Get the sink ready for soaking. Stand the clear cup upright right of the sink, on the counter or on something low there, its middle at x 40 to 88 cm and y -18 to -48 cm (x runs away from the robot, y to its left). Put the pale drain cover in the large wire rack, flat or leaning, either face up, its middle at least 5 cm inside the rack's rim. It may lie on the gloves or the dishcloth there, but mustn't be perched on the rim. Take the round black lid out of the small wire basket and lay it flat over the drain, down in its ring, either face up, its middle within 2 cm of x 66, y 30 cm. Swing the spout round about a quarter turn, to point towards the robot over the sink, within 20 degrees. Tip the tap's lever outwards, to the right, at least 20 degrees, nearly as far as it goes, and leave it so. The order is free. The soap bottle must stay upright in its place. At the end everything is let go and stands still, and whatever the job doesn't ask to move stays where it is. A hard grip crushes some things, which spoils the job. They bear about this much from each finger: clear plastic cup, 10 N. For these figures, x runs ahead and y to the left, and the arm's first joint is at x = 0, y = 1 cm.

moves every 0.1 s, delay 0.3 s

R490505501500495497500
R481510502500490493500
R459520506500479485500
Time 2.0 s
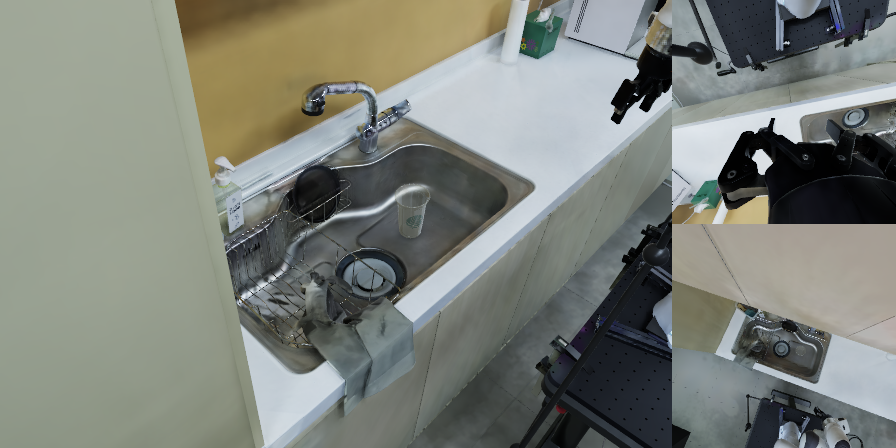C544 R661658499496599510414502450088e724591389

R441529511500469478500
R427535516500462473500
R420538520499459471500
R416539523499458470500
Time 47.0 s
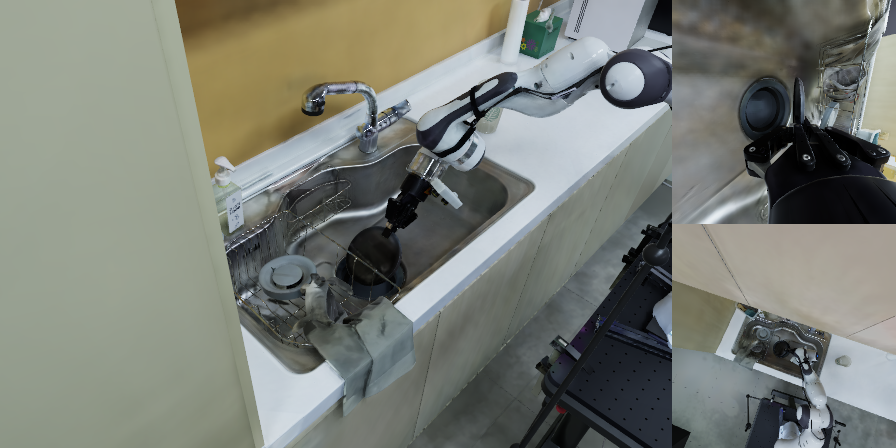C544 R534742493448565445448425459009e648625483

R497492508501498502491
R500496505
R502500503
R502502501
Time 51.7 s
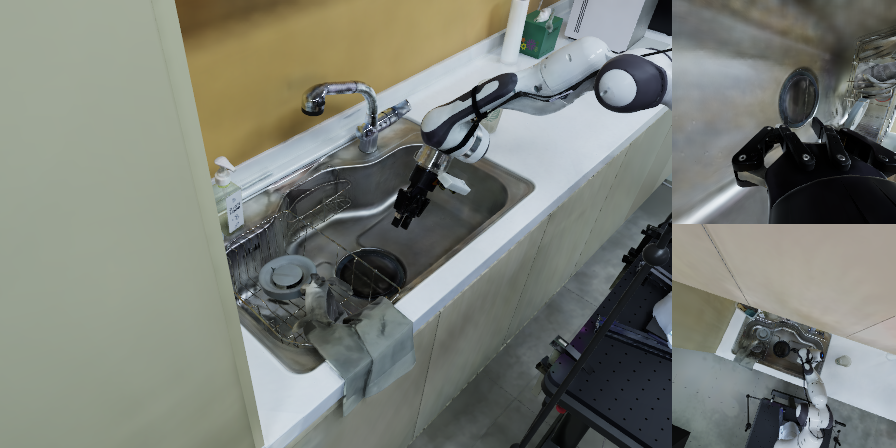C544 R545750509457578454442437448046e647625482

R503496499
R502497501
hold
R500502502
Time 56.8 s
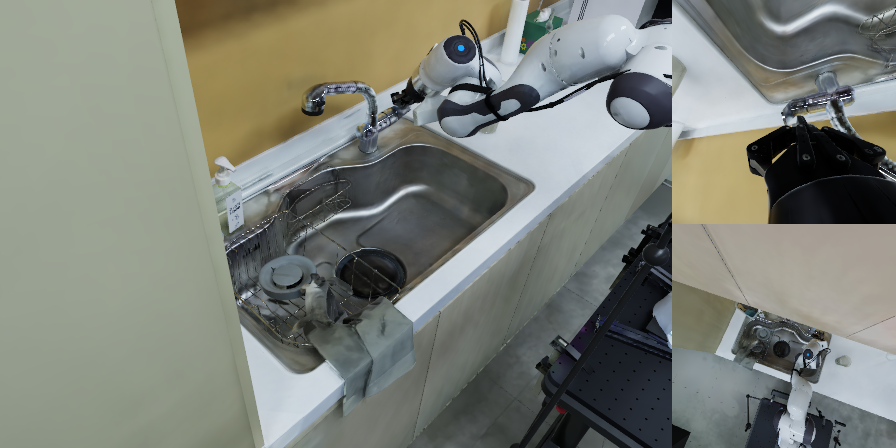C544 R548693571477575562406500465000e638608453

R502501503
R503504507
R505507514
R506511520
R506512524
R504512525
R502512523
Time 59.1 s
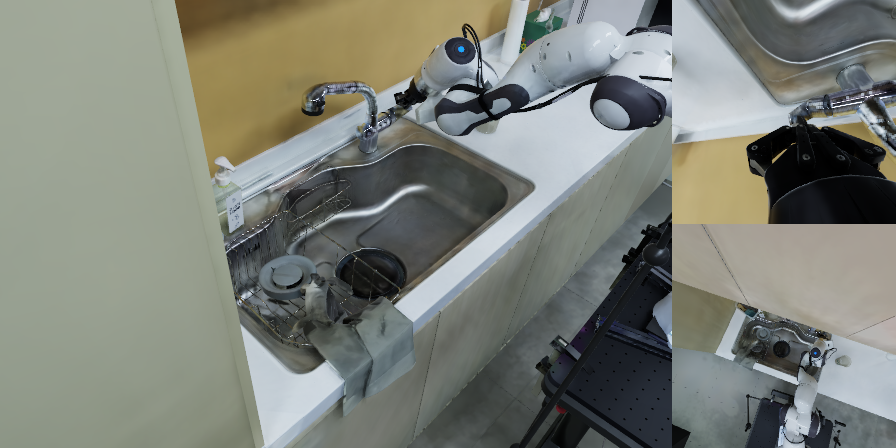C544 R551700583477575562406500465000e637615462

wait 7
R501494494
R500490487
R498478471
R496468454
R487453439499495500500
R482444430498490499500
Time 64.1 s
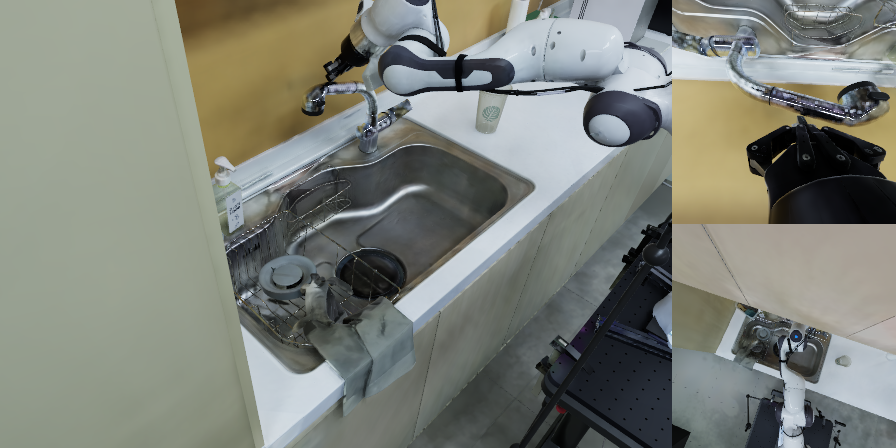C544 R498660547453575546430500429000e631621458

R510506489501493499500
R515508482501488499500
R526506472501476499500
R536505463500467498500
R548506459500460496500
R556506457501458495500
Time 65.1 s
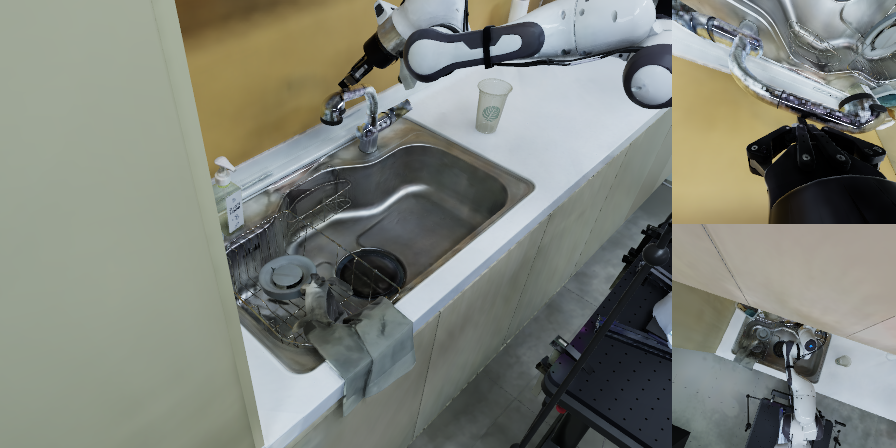C544 R510661539437575520472502404000e647605463

R563510482504456495500
R562509489504456495500
R559508496503457496500
R555507502503457496500
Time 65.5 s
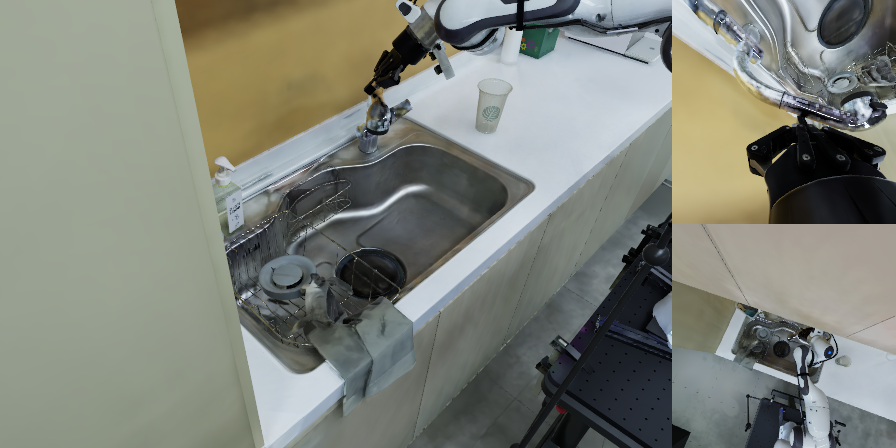C544 R526662534437577493517505402000e660598467

R541507506502464497500
R529508510502472498500
R515509510502483498500
R507509508502490498500
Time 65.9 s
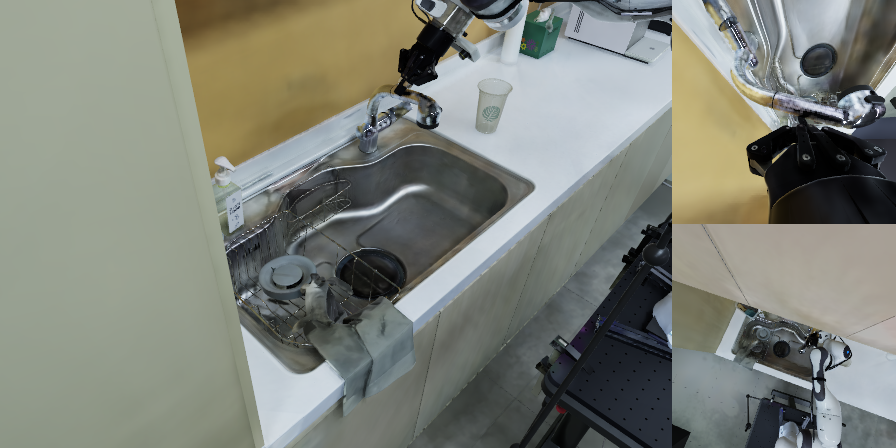C544 R543662533448580470556505417000e665599472

R504509507502495498500
R504508507503497498500
R504507507503499498500
R504507507503499498500
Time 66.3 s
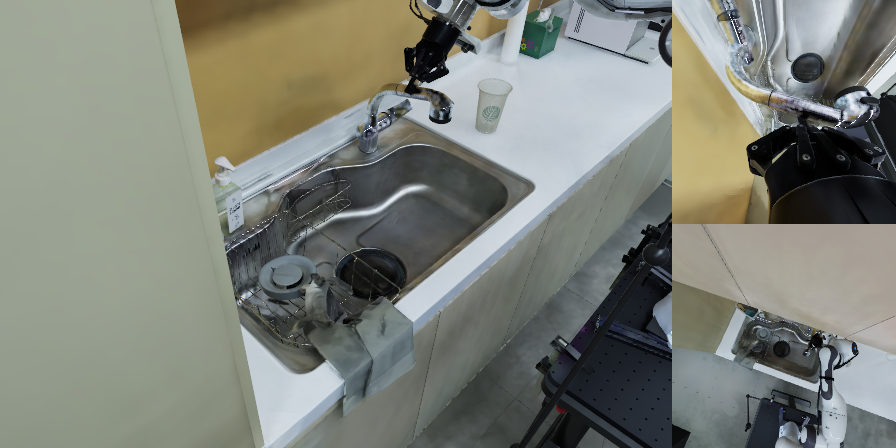C544 R546662534452579462567505426000e665603477

R504506506502500498500
R504505505
R503504504
R502503502
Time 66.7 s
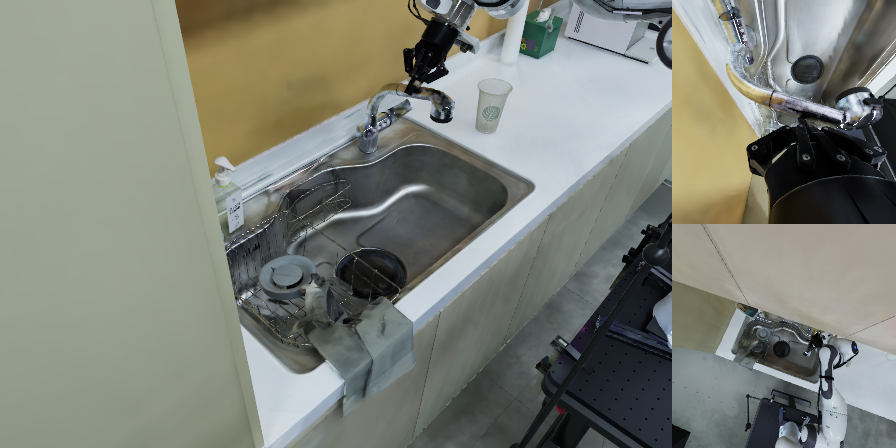C544 R546663535453580463568506427000e664604478

hold
hold
hold
hold
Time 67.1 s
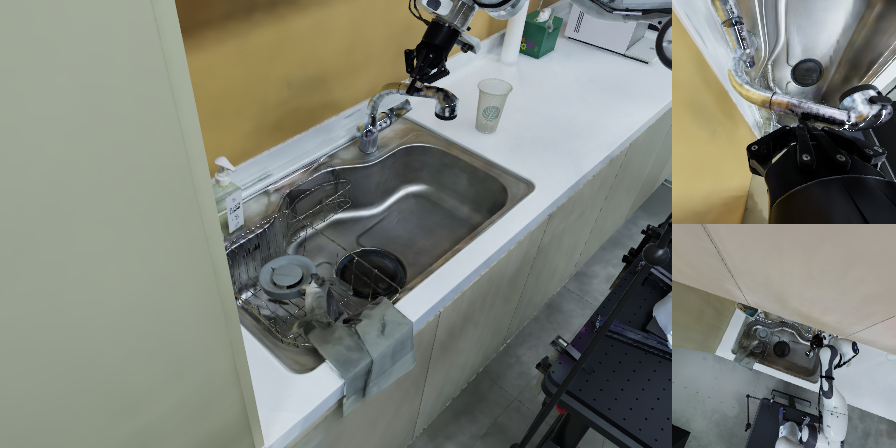C544 R547664536454581463568506427000e665604478

R499499499
hold
hold
hold
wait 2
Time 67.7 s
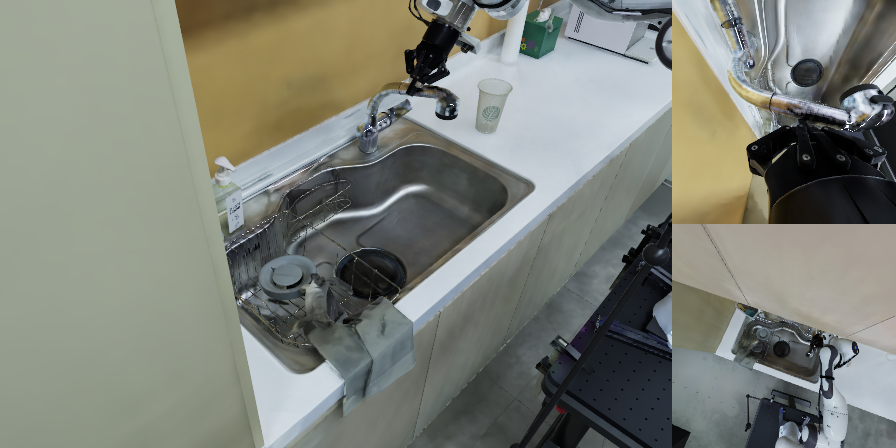C544 R547664536454581463568506427000e665604478

R498494498
R497490497
R502475500
R506460503
R514445508500499500540
R520437511500499500540
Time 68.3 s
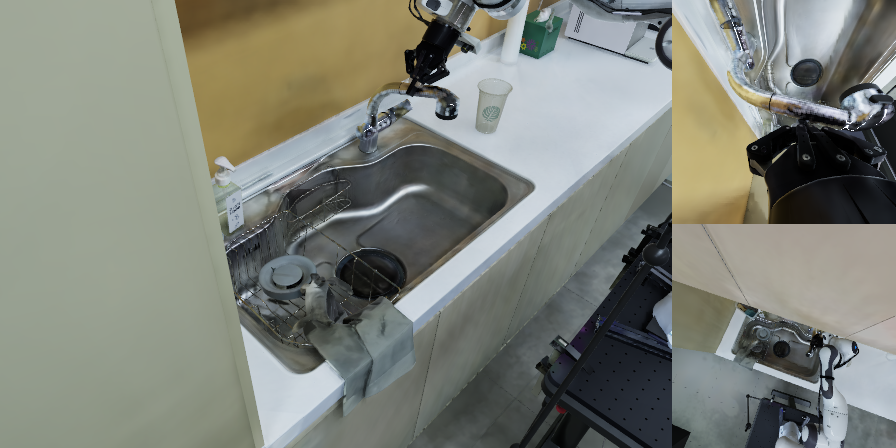C544 R547664537454581464568506426000e665604478

R523434514500499500540
R523436515500499500540
R518448512500499500540
R511460510499499501540
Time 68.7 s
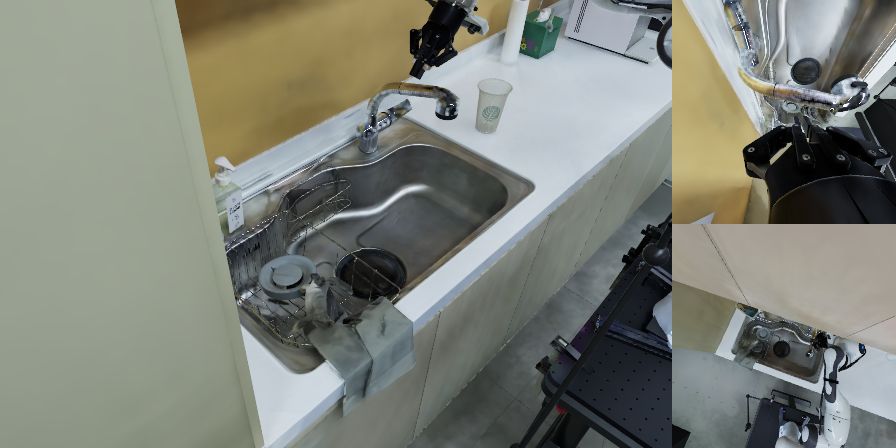C544 R552649540454581464568506426021e665604478

R503478506499499501540
R498490503498499502540
R494496500499499501533
R494497497499498501524
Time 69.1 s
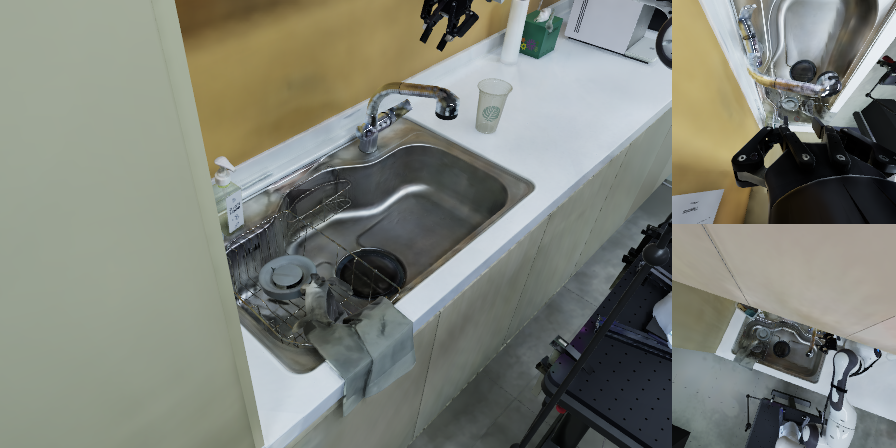C544 R558635543454582465567506426056e665605479

R494495496499498501515
R496493496499498501507
R497494498
R498496500
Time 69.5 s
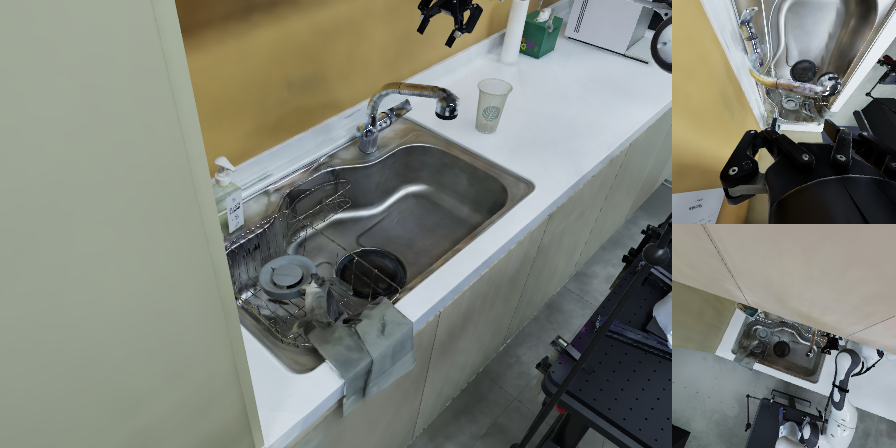C544 R558636544454581464567506426089e664607481

hold
hold
hold
hold
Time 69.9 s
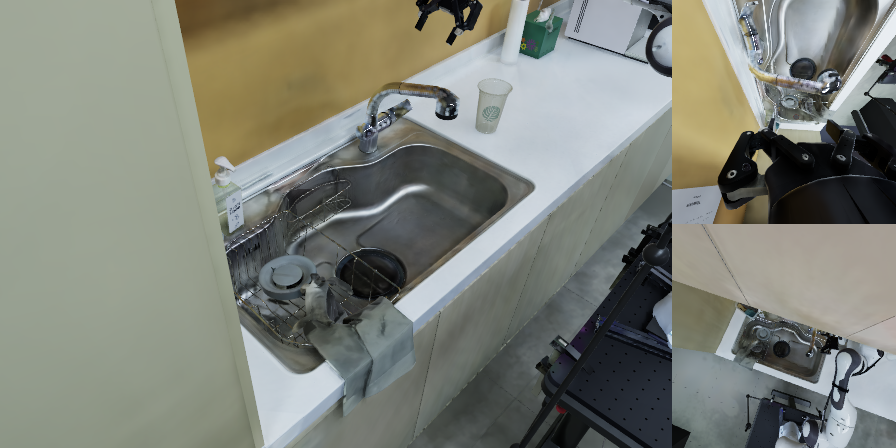C544 R557634544454581464568506427088e663608481

hold
hold
hold
hold
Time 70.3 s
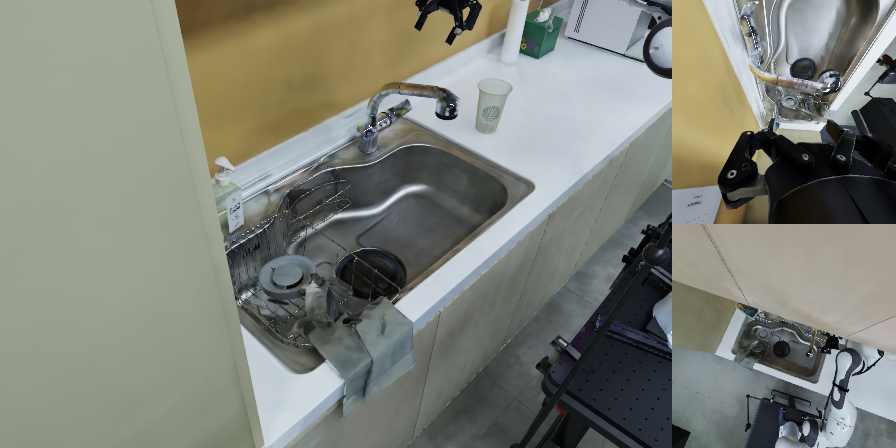C544 R557634544454581464568506427088e663609482

hold
hold
hold
hold
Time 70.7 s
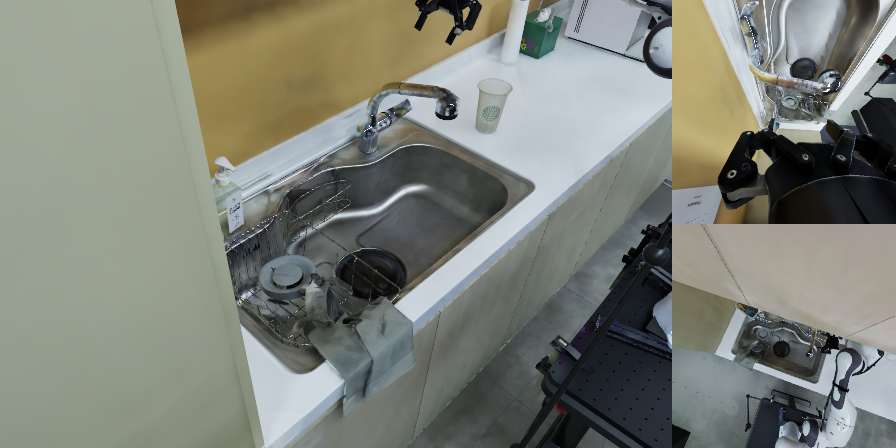C544 R557634544454581464568506427088e663609482

hold
hold
hold
hold
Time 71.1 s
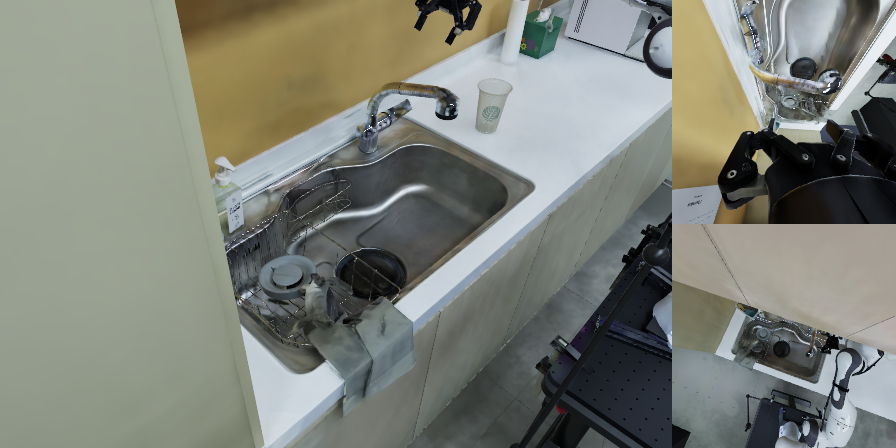C544 R557634544454581463568506427088e663609482

hold
hold
hold
hold
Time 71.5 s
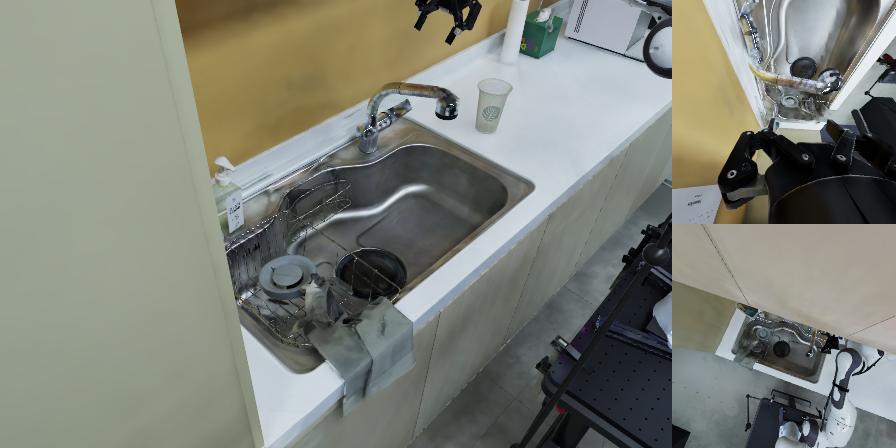C544 R557634544454581463568506427088e663609482

done
